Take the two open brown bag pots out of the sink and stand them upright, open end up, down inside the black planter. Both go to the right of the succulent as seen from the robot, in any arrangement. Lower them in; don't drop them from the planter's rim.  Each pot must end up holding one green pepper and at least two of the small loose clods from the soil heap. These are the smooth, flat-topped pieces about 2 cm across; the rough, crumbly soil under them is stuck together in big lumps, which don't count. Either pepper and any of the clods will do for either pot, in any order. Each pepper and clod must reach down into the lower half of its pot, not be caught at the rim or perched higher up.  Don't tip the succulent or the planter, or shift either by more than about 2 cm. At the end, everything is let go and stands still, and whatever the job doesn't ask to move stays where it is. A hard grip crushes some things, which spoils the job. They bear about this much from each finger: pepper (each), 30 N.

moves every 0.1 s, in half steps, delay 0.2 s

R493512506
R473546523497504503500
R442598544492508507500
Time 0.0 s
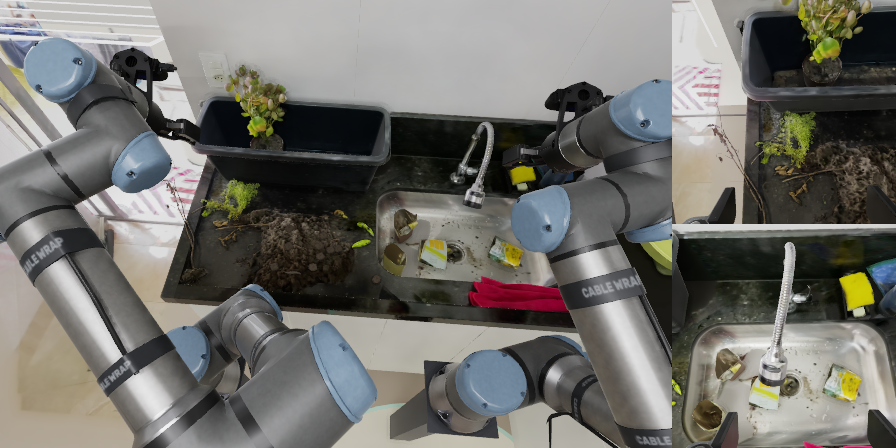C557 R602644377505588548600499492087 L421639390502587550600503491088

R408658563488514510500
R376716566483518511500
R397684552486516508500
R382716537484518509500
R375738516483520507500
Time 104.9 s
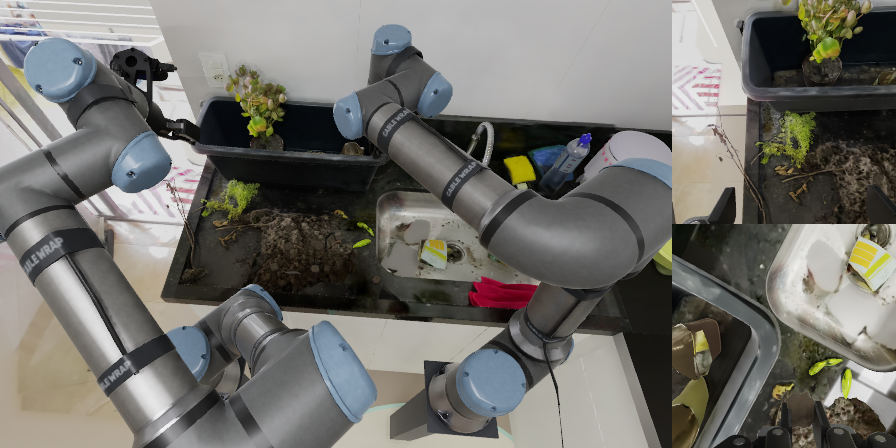C557 R530682422500600500542500409018 L421639390502587550600503491088

hold
hold
hold
hold
R491510517500494500490
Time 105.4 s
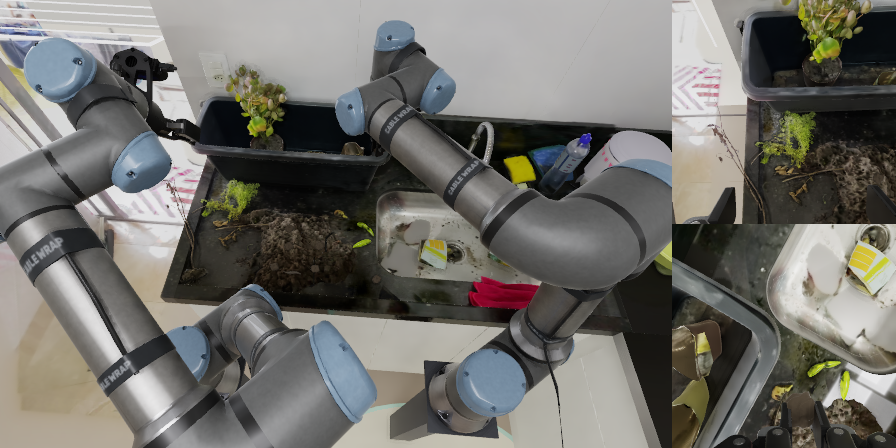C557 R531681422500600500543500410018 L421639390502587550600503491088

R470536567500482500490
R445578631500462500490
R426630691498444501490
R437616665498452501490
R434648683498444501490
R441658674500446500490
R451648650500452500490
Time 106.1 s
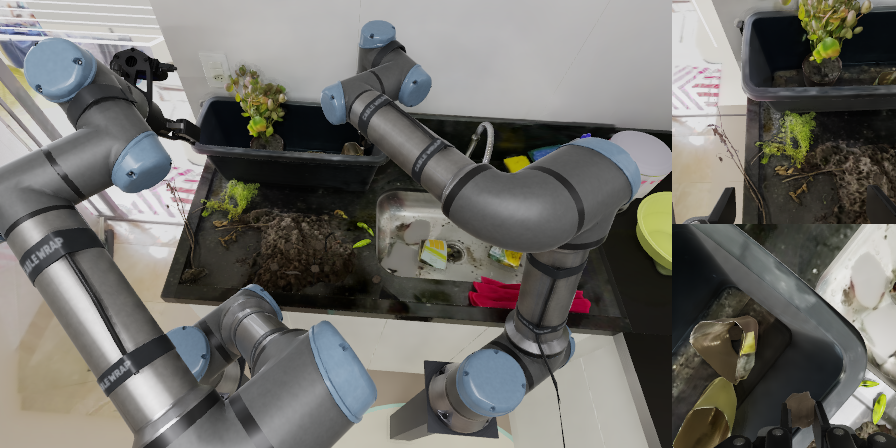C557 R524692440500600500559500419018 L421639390502587550600503491088

R466614608500464500490
R481576568500478500490
R490544536500488500490
R495524518
R498514507
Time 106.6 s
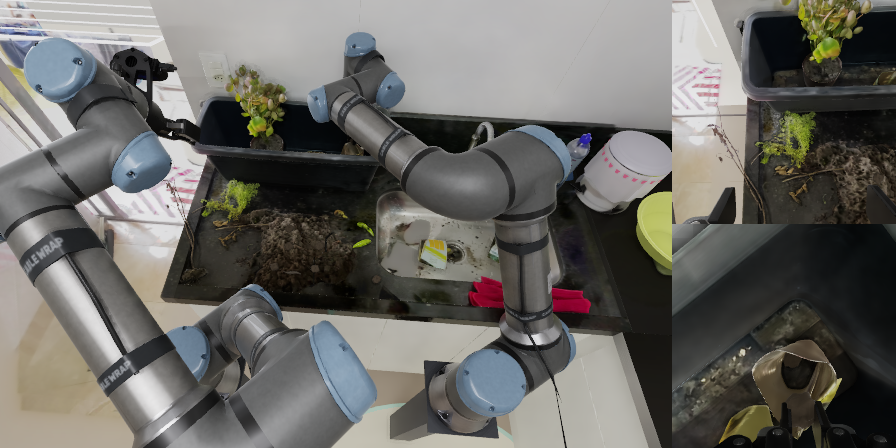C557 R517710460500600500575500434018 L421639390502587550600503491088

R499510502
R500506500
R500504500
hold
hold
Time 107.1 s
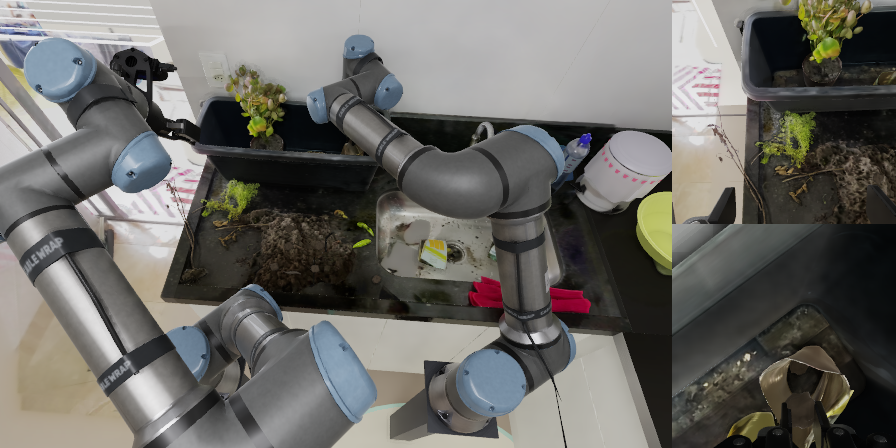C557 R517712462500600500577500436018 L421639390502587550600503491088

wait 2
R500528500
R500584500500504500490
R500610500
R500600500
R500572500
R500542500
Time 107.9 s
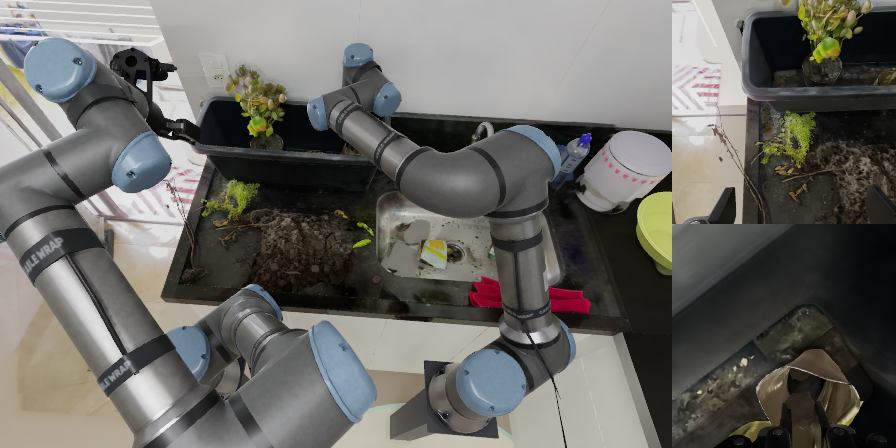C557 R517719462500600500576500435018 L421639390502587550600503491088

R500520500
R500508500
hold
R500494500
R500492500
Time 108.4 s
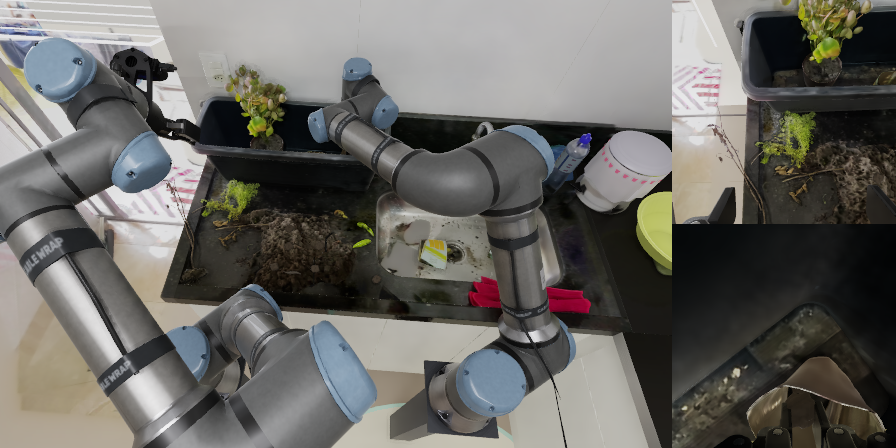C557 R517727462500600500575500434018 L421639390502587550600503491088

R500492500
R500492500
R500492500
R500494500
R500494500
R500496500
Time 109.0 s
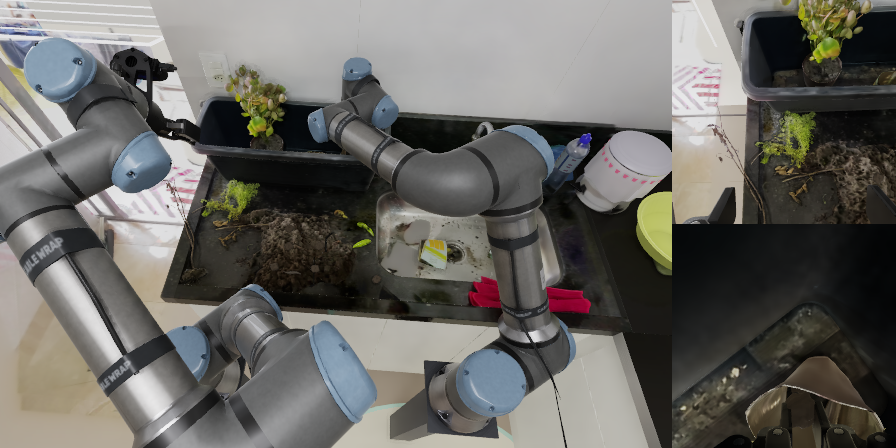C557 R517727462500600500575500434018 L421639390502587550600503491088

R500498500
hold
hold
hold
hold
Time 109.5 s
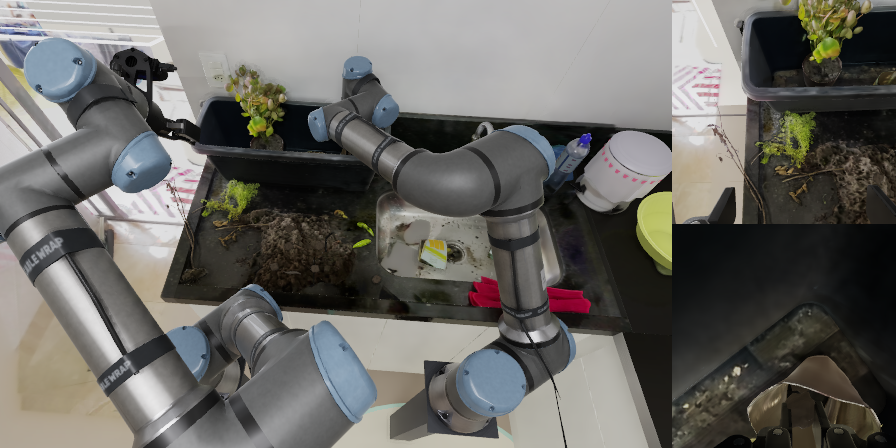C557 R517726462500600500576500434018 L421639390502587550600503491088

hold
R500502500499502498514
R500502500499502498507
R500502500499502498507
R498502501500500500507
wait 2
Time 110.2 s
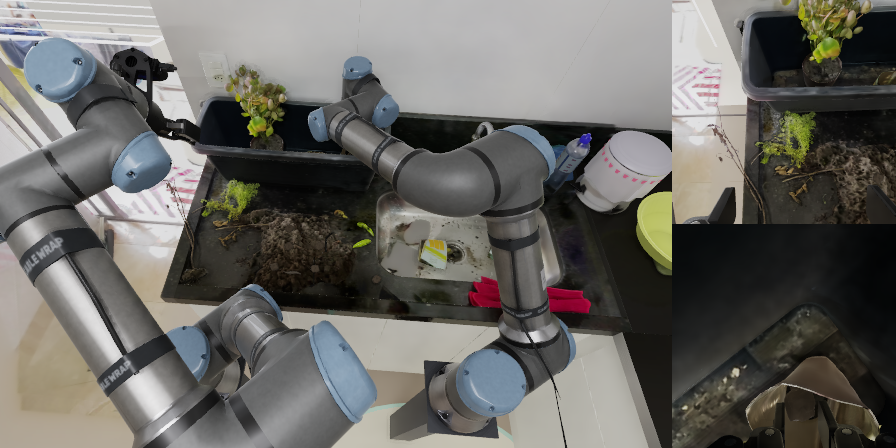C557 R517726462500600500575500434026 L421639390502587550600503491088

hold
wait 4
R502488499
R502476499
R502464499
R502452501
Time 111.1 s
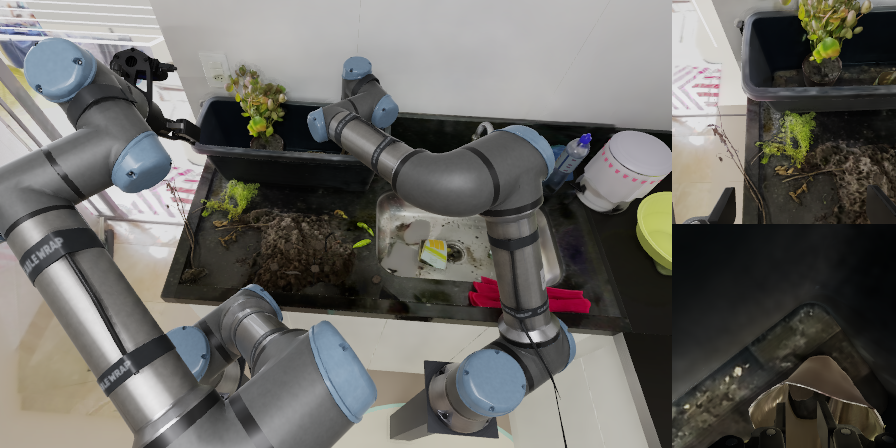C557 R517726462500600500575500434025 L421639390502587550600503491088

R501444502
R501444502
R501444502
R501448502500502500507
R502450501500502500507
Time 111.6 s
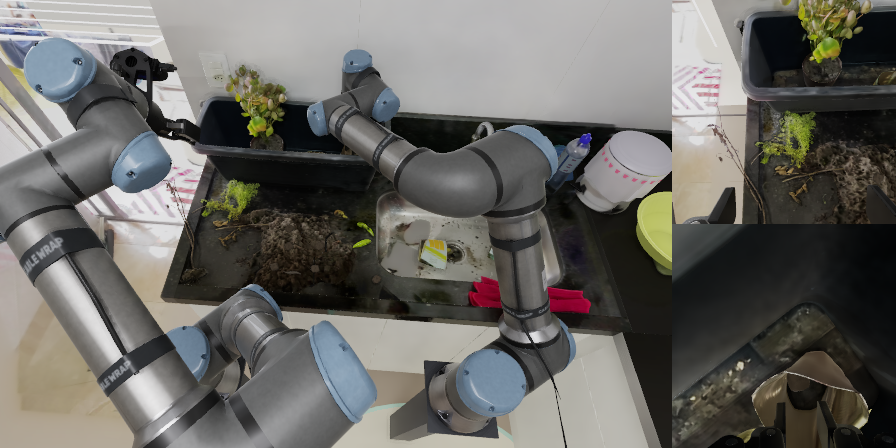C557 R517721462500600500575500434025 L421639390502587550600503491088

R502462501500502500507
R502472501500500500507
R502480501
R502486501
R502490501
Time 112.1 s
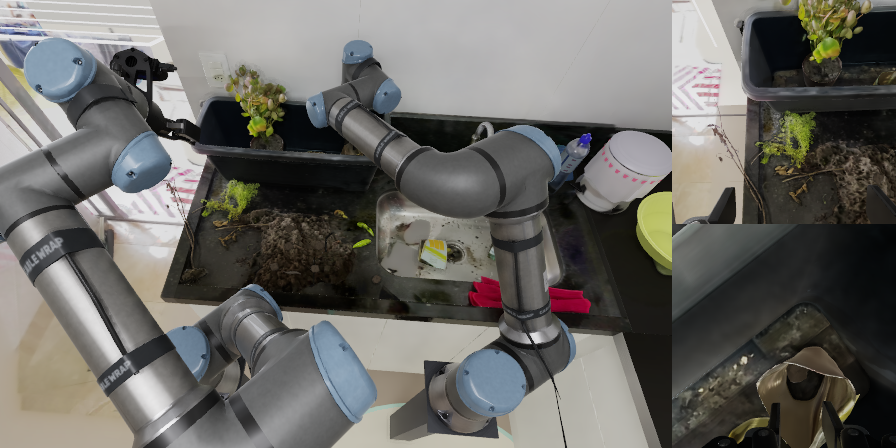C557 R517715462500600499575500434032 L421639390502587550600503491088

R502492501
R502492501
R502494501
hold
hold
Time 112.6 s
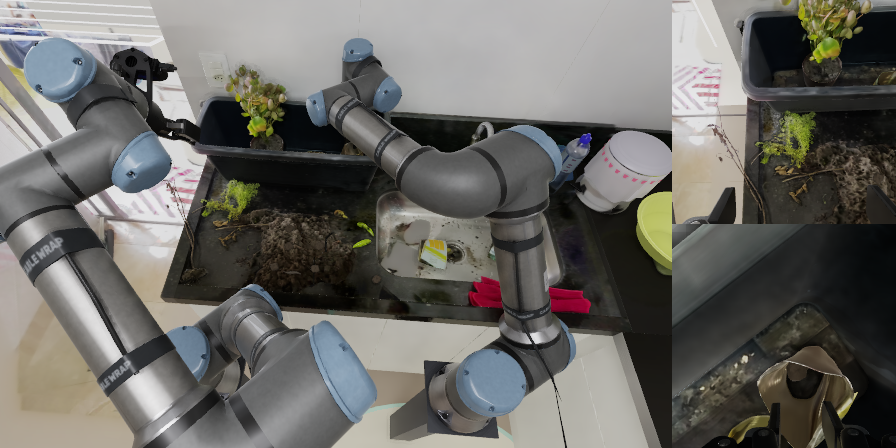C557 R517714462500600500576500435032 L421639390502587550600503491088

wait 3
R499500498
R500494492501494502500
R500484485501484504500
R503472474502472508500
R503458461503460511500
R506446450507450515500
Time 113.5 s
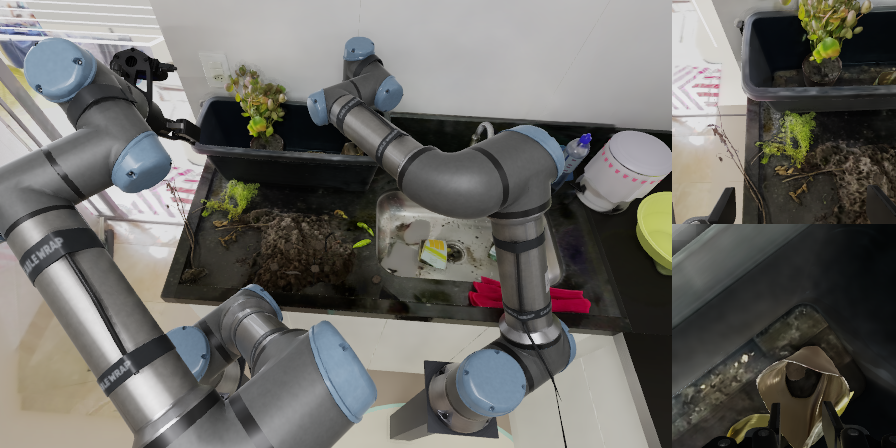C557 R517713461499600500577500436032 L421639390502587550600503491088

R507436439507440517500
R510428428510432520500
R511424419513424521500
R513422411517418522500
R515420404519412521500
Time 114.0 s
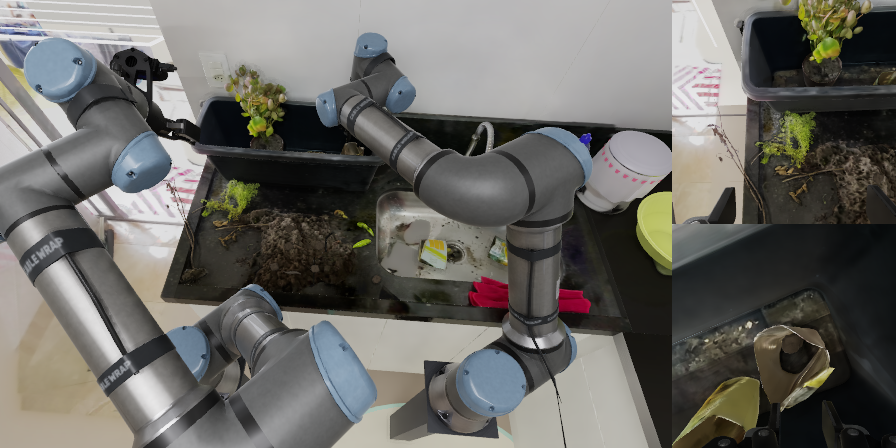C557 R518704454492600502591509459032 L421639390502587550600503491088

R517422397523410522500
R518424394525408522500
R520428392527410521500
R520434392529412521500
R518440394530416518500
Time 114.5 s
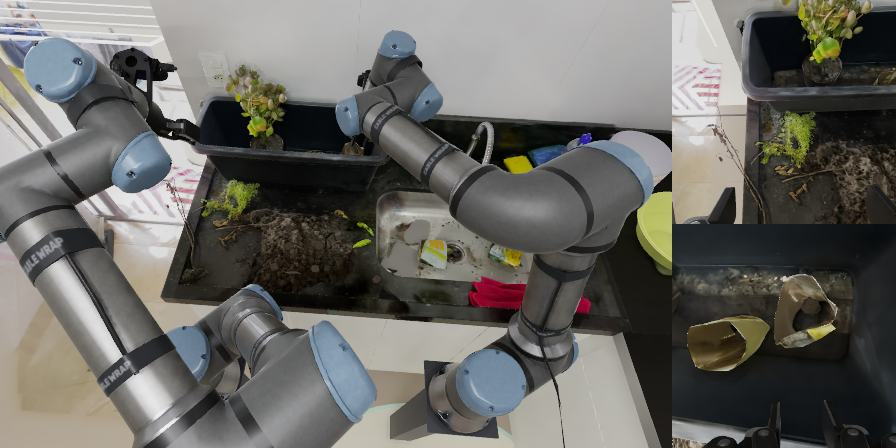C557 R520692439478598505598521504032 L421639390502587550600503491088

R517446397532420516500
R517454403532426516500
R515462412529434512500
R515470425524444512500
R511478438519456509500
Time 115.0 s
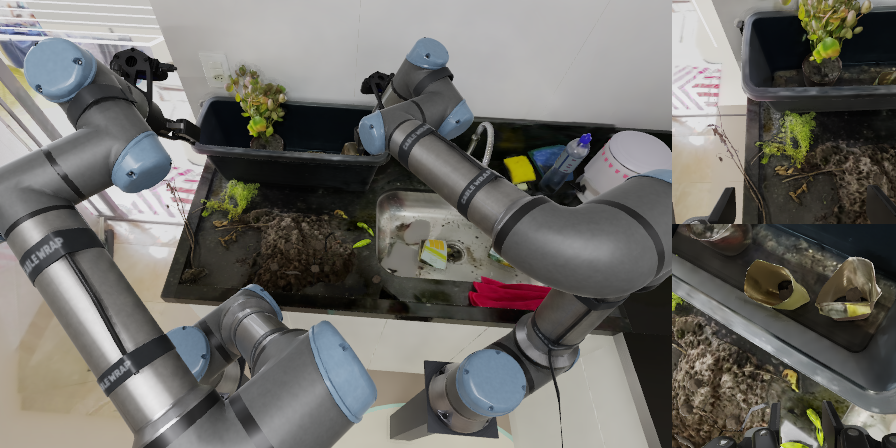C557 R523683424466594509584526548032 L421639390502587550600503491088

R508484456514468506500
R504490472509480503500
R503496482505488503500
R502498491502494501500
R501500496
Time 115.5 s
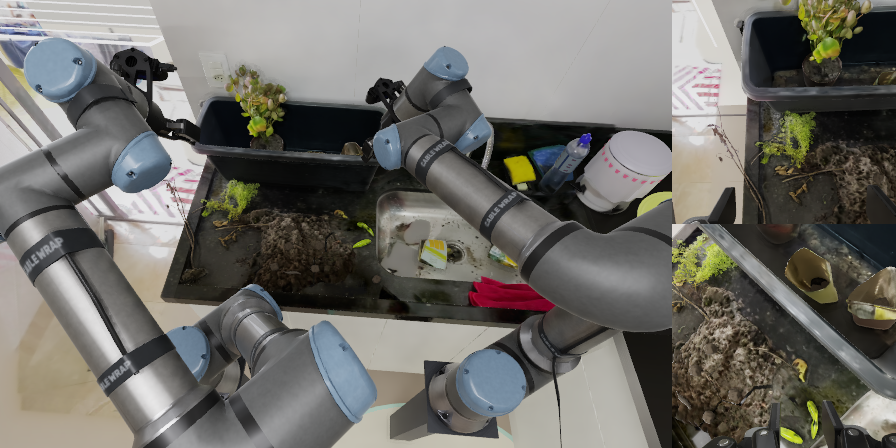C557 R525679416461591510571523567032 L421639390502587550600503491088

hold
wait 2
R499504498500498500500
R499514498502492499500
R499530496502484501500
R498548492504476501500
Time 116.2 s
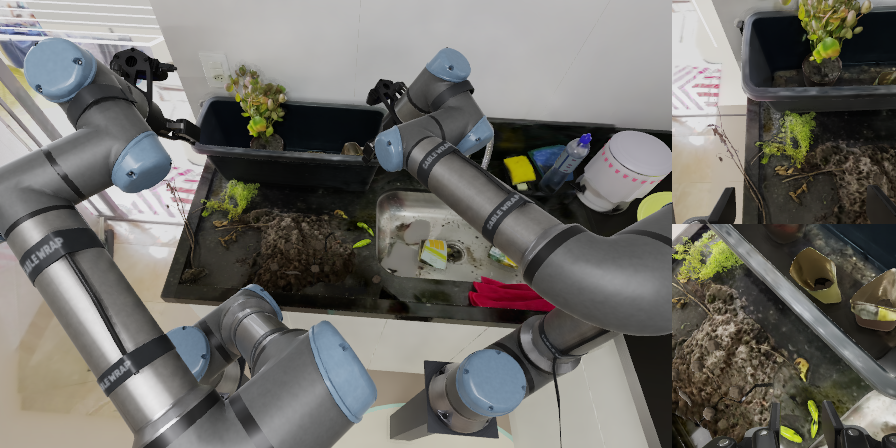C557 R525679415460591510569523569032 L421639390502587550600503491088

R499568490504466501500
R499588484507456502500
R500602479507448504500
R500614473510440505500
R503624468512434507500
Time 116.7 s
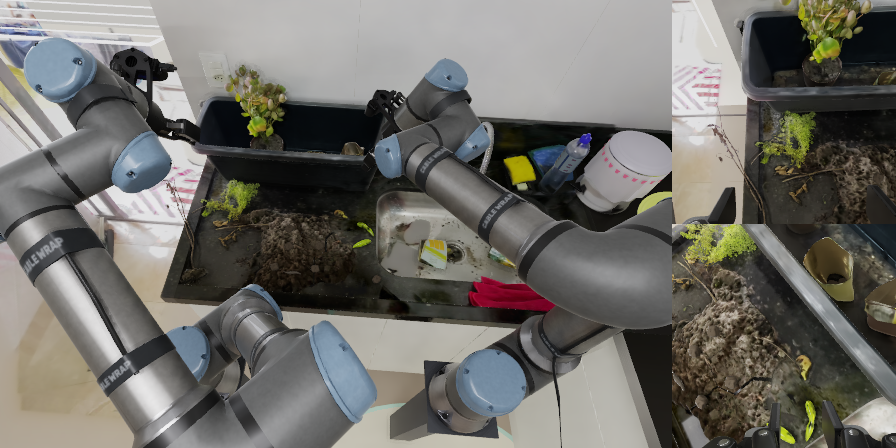C557 R525687413458591506558522578032 L421639390502587550600503491088

R505630461513430509500
R507634454514428511500
R510634449516426512500
R511630445517428516500
R513624440518428518500
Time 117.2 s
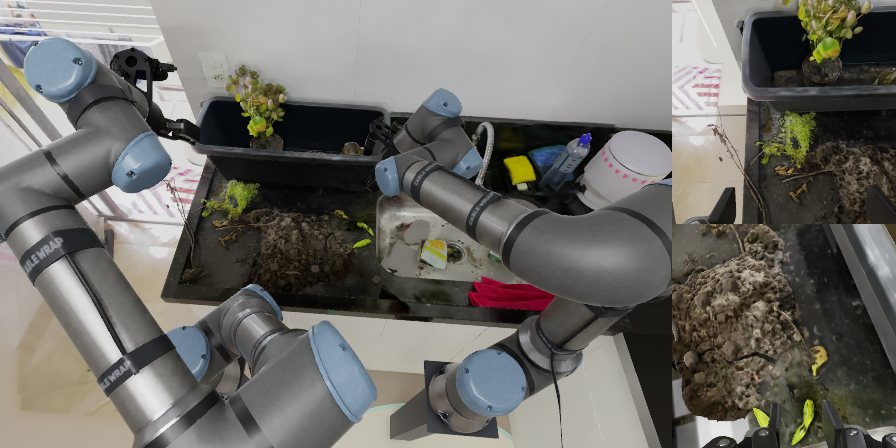C557 R525705408454589497528518594032 L421639390502587550600503491088

R513616440518432518500
R513608440516436518500
R514596442516442518500
R512584444516448518500
R512570450513456517500
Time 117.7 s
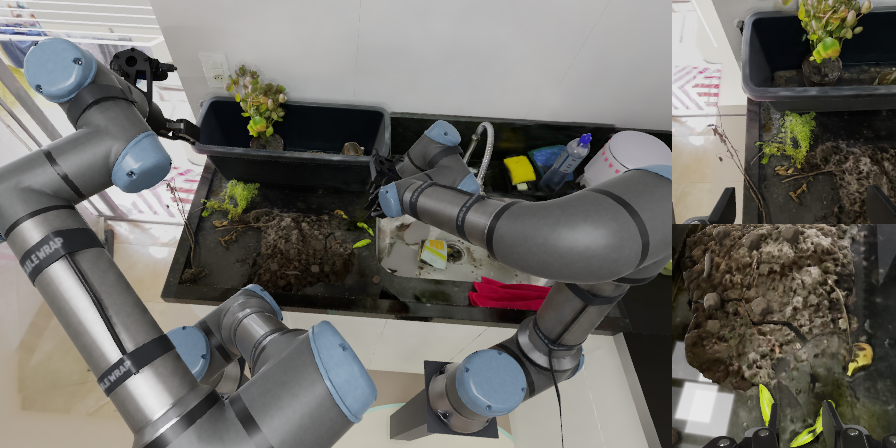C557 R527723400450585487490509599032 L421639390502587550600503491088

R511556459510466514500
R508542471507476510500
R505528482504484505500
R503516489503492503500
R500510494
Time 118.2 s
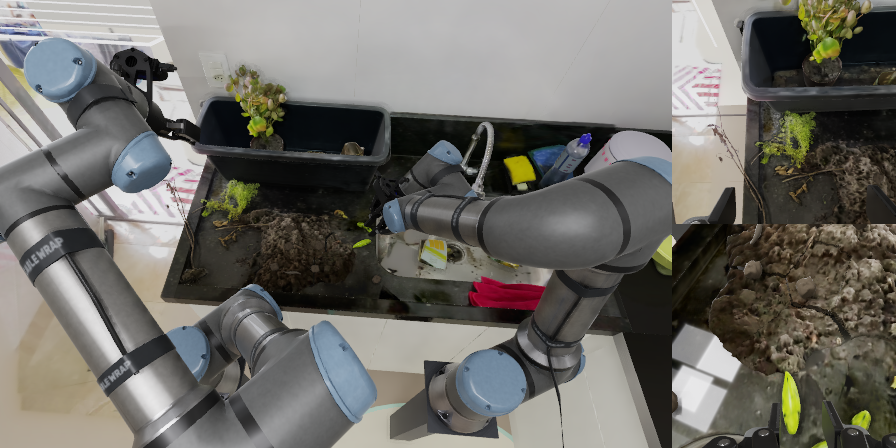C557 R528732393446582481469501595032 L421639390502587550600503491088

R501506498
R499504498
hold
hold
hold
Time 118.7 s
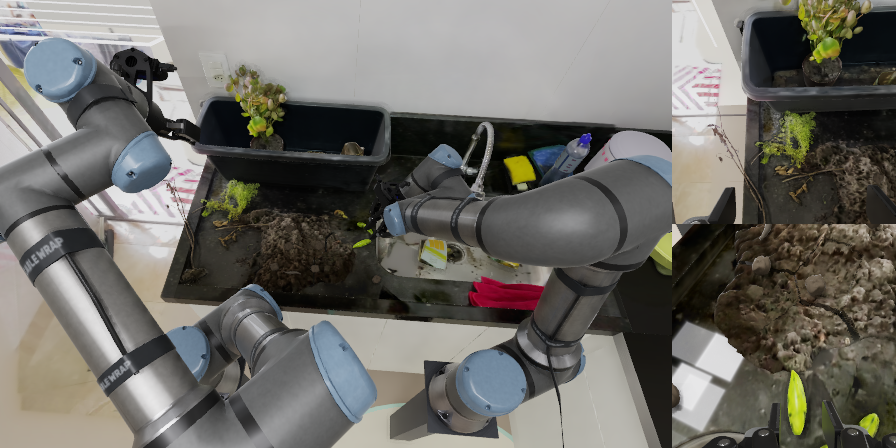C557 R529734392446582481466500594032 L421639390502587550600503491088

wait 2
R496510499
R489520497
R484530494
R481536493
R481538493
R483538493
R483534493
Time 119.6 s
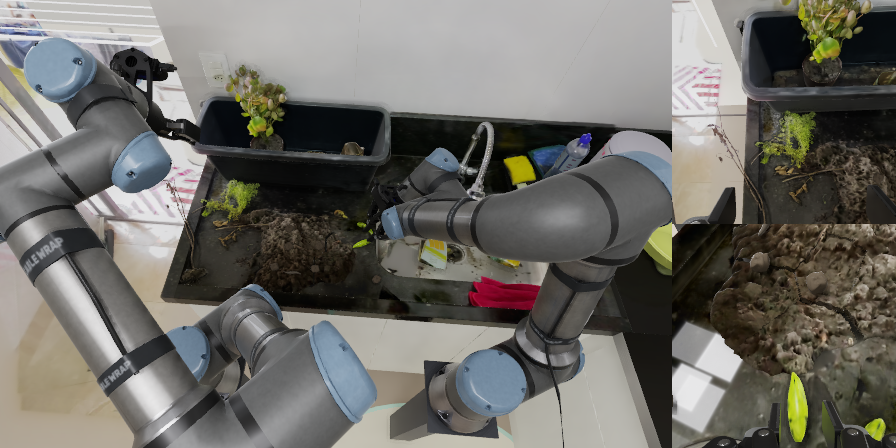C557 R527737391446582481466500594032 L421639390502587550600503491088

R486532494500500500491
R486528494500500500491
R488526495500500500491
R491520497
R493518496
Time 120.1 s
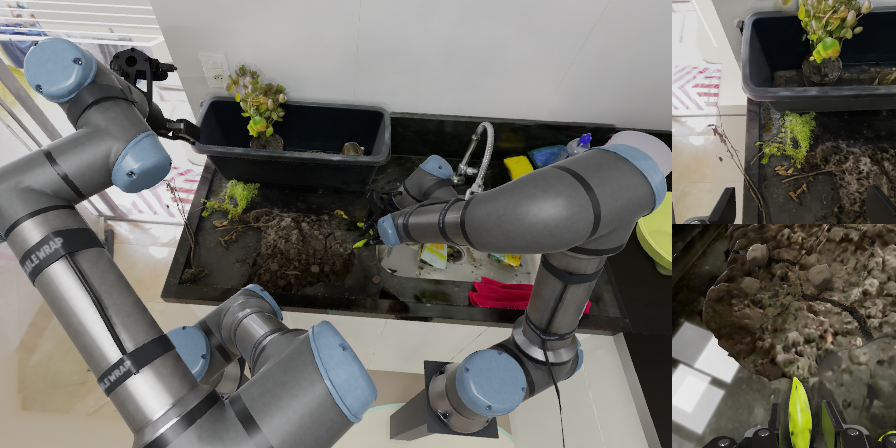C557 R525742390446582481466500594028 L421639390502587550600503491088

R493516496
R495512497500500500491
R496508499500500500491
R498504499500500500491
hold
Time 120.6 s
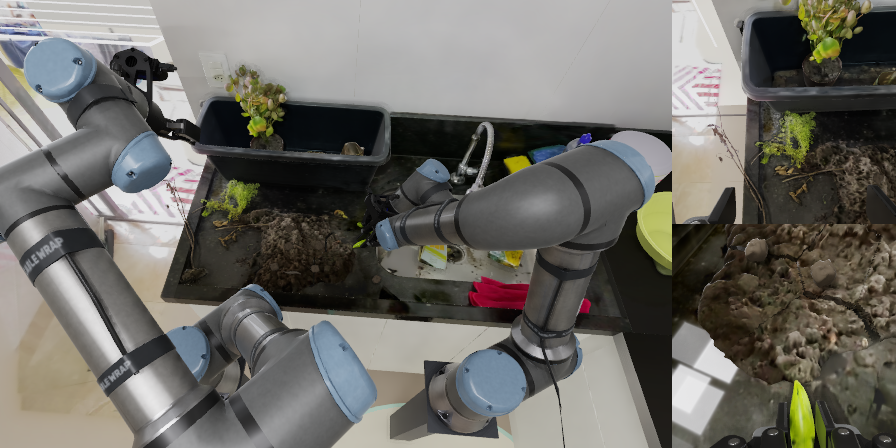C557 R523745390446582481466500594023 L421639390502587550600503491088

hold
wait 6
R498488501
R496476499
R493464498
R491460498
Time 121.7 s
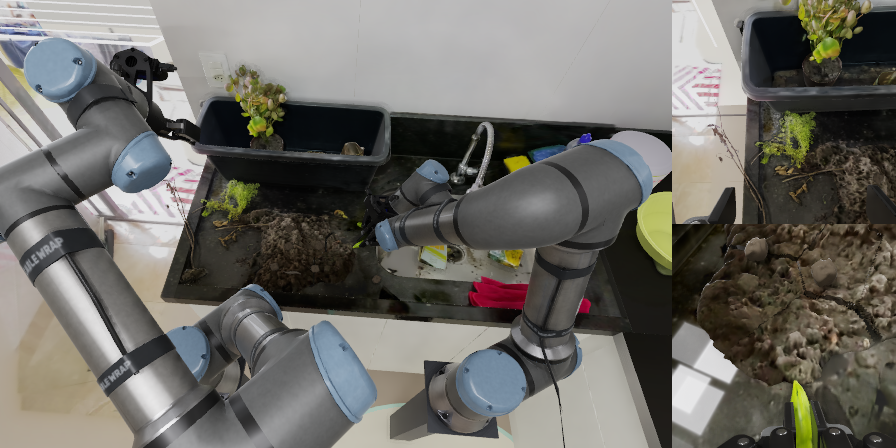C557 R523745389446582481466500594014 L421639390502587550600503491088

R494466500
R494476502
R496484501
R499490502
R499494502
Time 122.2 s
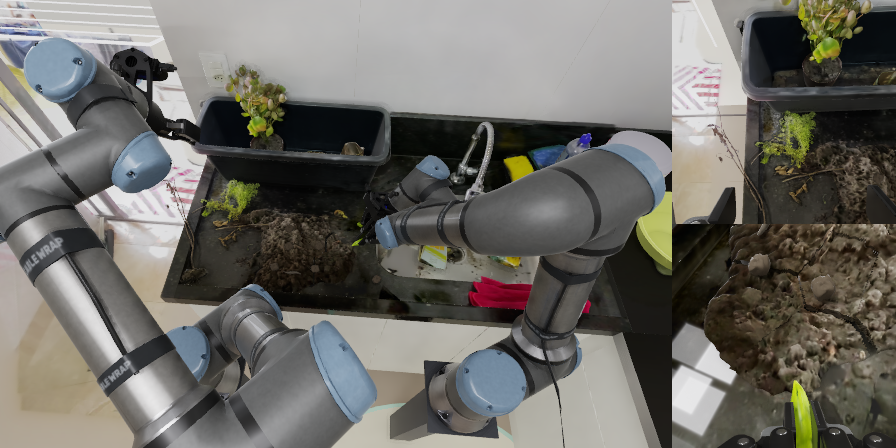C557 R522741389446582480466500594014 L421639390502587550600503491088

R499496502
hold
hold
hold
hold
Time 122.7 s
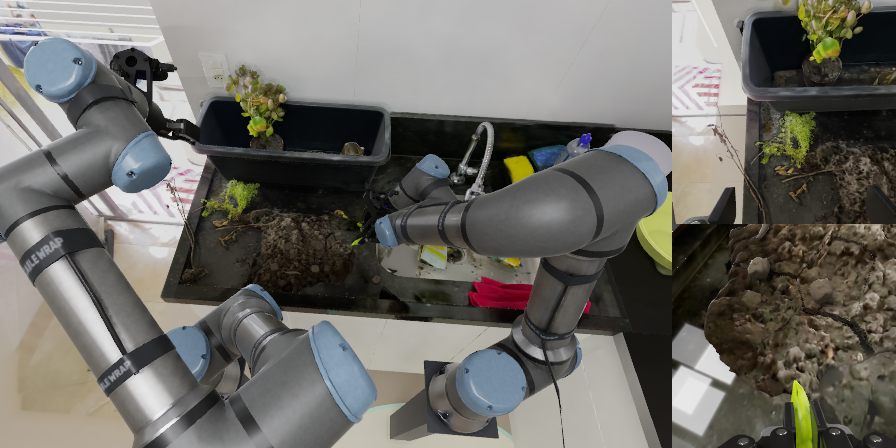C557 R522740389446582481466500594014 L421639390502587550600503491088

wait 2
R500492506499502498500
R501470523496510495500
R499434546493522490500
R502388568489536483500
R507340588485550477500
R515294593482562474500
R527254590481572472500
R526298565485558479500
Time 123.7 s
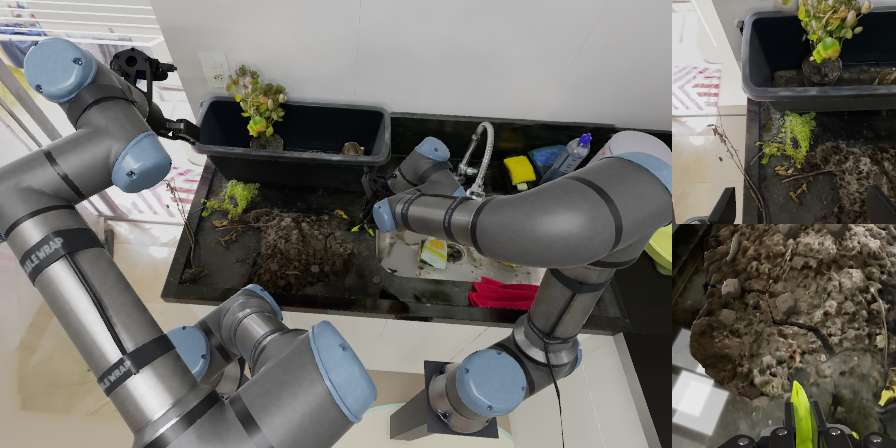C557 R522728397449584484479506598014 L421639390502587550600503491087

R536280550485562479500
R547268530486564481500
R556252514486568481500
R549304504489554484500
R552314493490550486500
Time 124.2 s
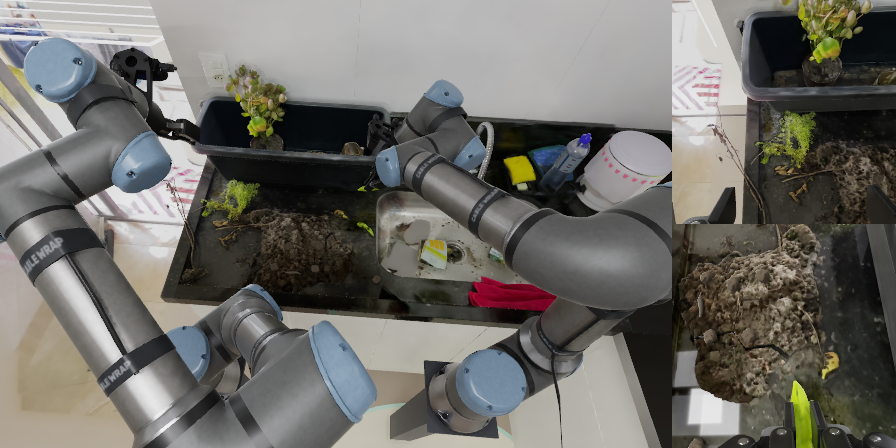C557 R526695407456589493513515598014 L421639390502587550600503491087

R550340485493544490500
R543370483495536491500
R531408486496526495500
R520444490497516497500
R511472495499508498500
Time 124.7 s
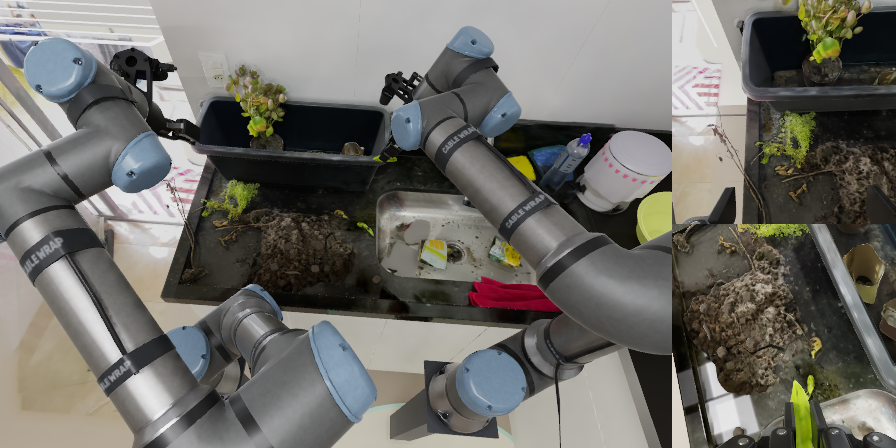C557 R533668406461592499539517590014 L421639390502587550600503491087

R506486498
R504494499
hold
hold
hold
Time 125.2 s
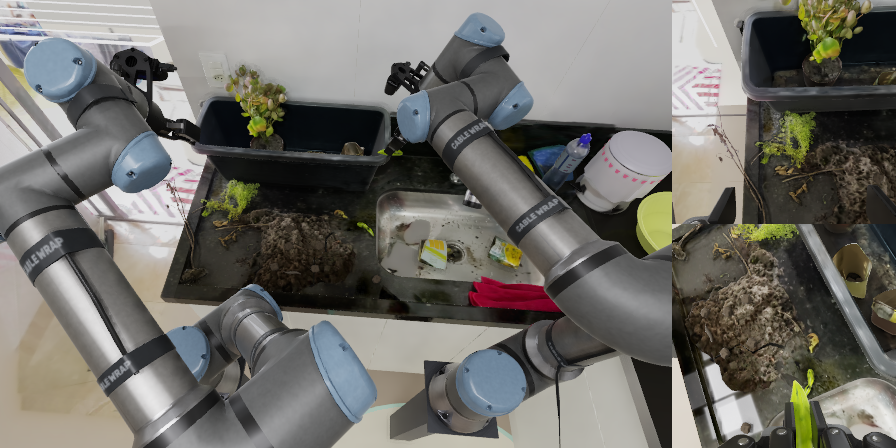C557 R535662405462592501544517588014 L421639390502587550600503491087

R499502504498502499500
R493506512495506497500
R483510528491514497500
R470520545485522492500
R456528561480530489500
R442538578475540487500
R431548592472548483500
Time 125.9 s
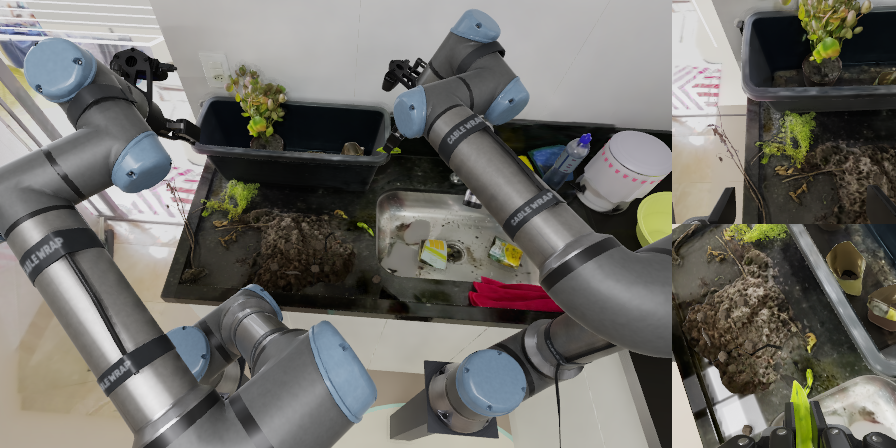C557 R533663408463593500549519585014 L421639390502587550600503491087

R420560601471556479500
R409572609468560476500
R400586613469566472500
R394598613468568470500
R391610612469570467500
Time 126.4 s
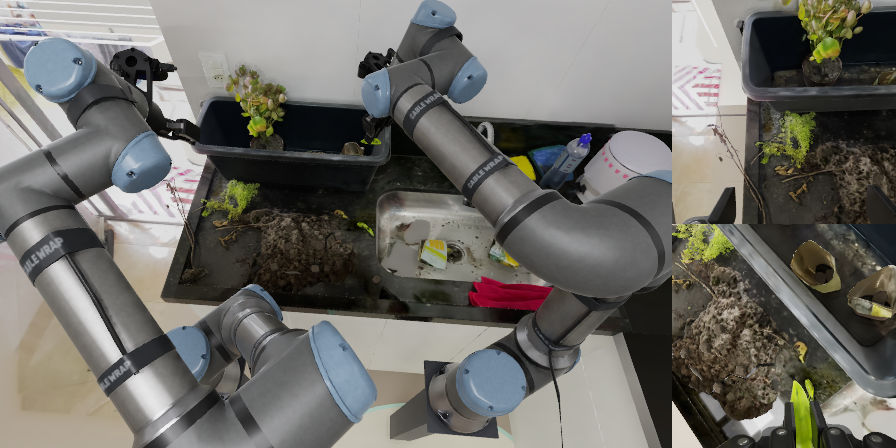C557 R523669422471596495570525567014 L421639390502587550600503491087

R390620606473570466500
R391626597475570466500
R395630588480568466500
R400630576482564468500
R407628565486560469500
